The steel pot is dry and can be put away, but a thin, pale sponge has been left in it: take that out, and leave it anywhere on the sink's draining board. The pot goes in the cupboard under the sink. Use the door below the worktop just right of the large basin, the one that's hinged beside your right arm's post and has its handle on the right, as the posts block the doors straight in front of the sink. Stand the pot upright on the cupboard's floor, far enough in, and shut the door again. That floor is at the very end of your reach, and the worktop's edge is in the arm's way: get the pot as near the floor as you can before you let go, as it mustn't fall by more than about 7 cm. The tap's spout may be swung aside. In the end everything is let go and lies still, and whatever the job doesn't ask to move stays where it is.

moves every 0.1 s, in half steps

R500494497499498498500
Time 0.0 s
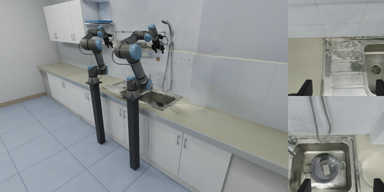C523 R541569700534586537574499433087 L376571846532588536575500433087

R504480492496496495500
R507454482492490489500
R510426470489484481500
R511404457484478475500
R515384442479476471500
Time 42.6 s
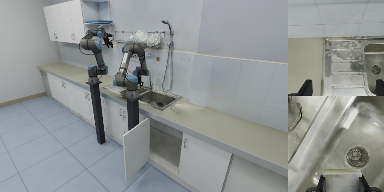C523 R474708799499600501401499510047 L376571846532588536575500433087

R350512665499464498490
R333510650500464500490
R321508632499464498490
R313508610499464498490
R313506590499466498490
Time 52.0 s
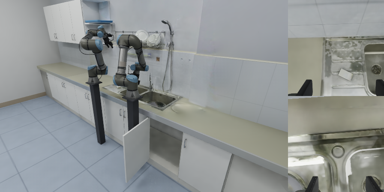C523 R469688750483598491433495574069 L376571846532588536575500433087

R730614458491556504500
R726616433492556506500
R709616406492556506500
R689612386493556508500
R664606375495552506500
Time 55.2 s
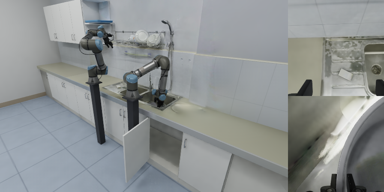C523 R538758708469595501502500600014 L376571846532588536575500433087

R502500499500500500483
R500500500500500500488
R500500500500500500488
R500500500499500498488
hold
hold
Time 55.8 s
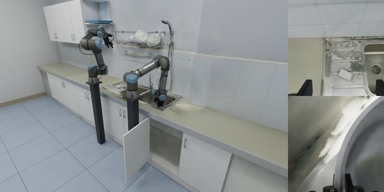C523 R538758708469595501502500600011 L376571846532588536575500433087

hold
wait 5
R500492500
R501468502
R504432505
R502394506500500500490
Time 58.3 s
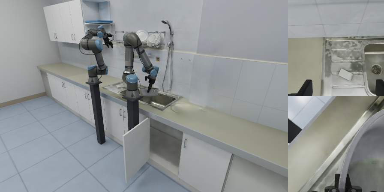C523 R508684700469595500502501600007 L376571846532588536575500433087

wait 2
R506500498
R523502488502500499492
R549502472
R575502450502500496492
R594502428
R606504405501500494492
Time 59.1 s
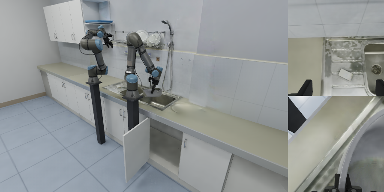C523 R522685690471596501502499600007 L376571846532588536575500433087

R614504381
R615504356499498496492
R610504329
R597504305
R576504283
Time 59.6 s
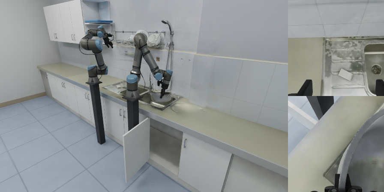C523 R544686659473596501501499600007 L376571846532588536575500433087

R553504268498498501492
R524506259500498503492
R496504255499498506492
R465504257503500508492
R438502267502500509492
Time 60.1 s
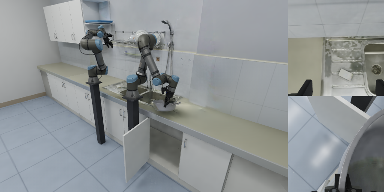C523 R547687601470595501500499600007 L376571846532588536575500433087

R417504283504500509492
R398504304504500509492
R390502327506500508492
R388502354506500508492
R395500381506500505492
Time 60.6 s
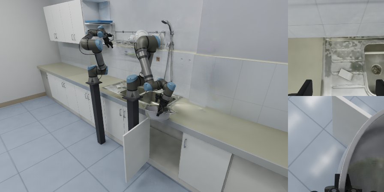C523 R524687561464593505500495600007 L376571846532588536575500433087

R408502409506500505492
R425500436505500504492
R454500462
R479500481
R495500494
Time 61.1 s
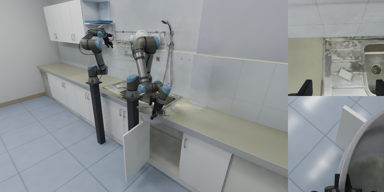C523 R512687550462592507501492600007 L376571846532588536575500433087

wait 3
R500504497
R507520490498504501492
R515544479498508501492
R525570467497514500492
R532596462496518498492
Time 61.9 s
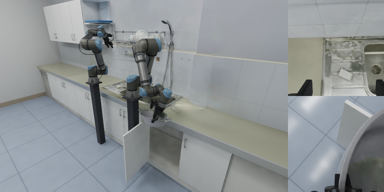C523 R515696545462592508506494600007 L376571846532588536575500433087

R538622460494522499492
R538648464494524499492
R537672470494526499492
R534694482494528499492
R532712499496530501492
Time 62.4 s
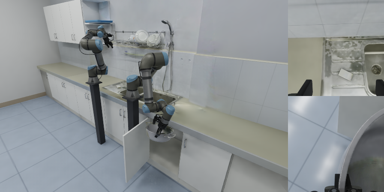C523 R523732538465593511526498597007 L376571846532588536575500433087

R525726517496532501492
R517736537496534501492
R505738558494532502492
R496734580494532502492
R487724597496530501492
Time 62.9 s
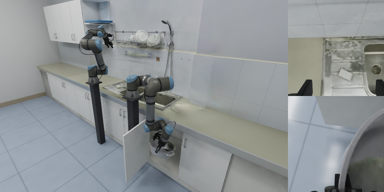C523 R525784549467593515549503587007 L376571846532588536575500433087

R479708607496530501492
R473688615496526501492
R470664614497524502492
R468638608498520501492
R470610594498518501492
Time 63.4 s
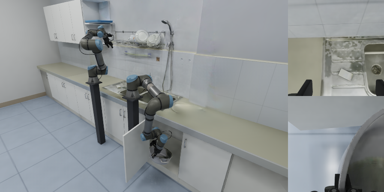C523 R519822573469593519565506576007 L376571846532588536575500433087

R476580575498514501492
R486548548498508501492
R494520522
R498504507
hold
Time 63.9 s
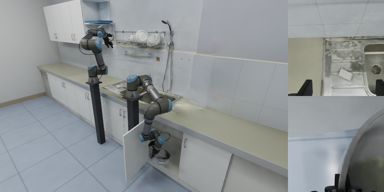C523 R517831580470593520568507573007 L376571846532588536575500433087

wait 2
R516512508
R556544533501496494492
R609584571502492489492
R646618618504490485492
R656630658507488485492
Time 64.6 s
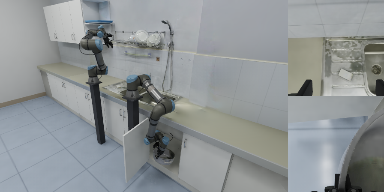C523 R532843590474595519565503576007 L376571846532588536575500433087

R643630688511488487492
R615612693512488489492
R581588671511490492492
R544554621509492496492
R515524558
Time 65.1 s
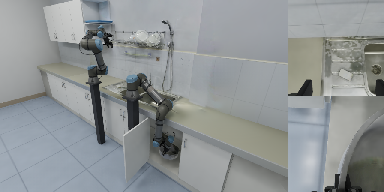C523 R557866629480595525558491581007 L376571846532588536575500433087

R502506516
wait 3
R500506503
R501510502
R501512502
R502512503
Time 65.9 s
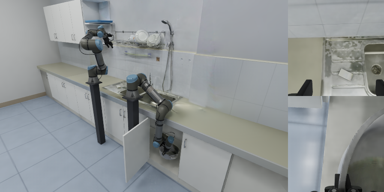C523 R557868630480595525558491581007 L376571846532588536575500433087

R501510504
R501510504
R500508503
R501508502
R501508502
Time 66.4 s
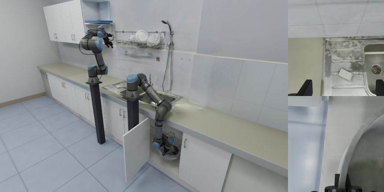C523 R557870630480595525558491581007 L376571846532588536575500433087

R501506502
R501506504
R501506504
R501506502
R501506502
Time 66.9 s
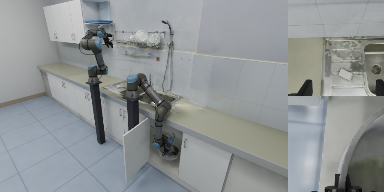C523 R558871631480595525558491581007 L376571846532588536575500433087

R501506502
R501506502
R501506502
R500506503
R500506503
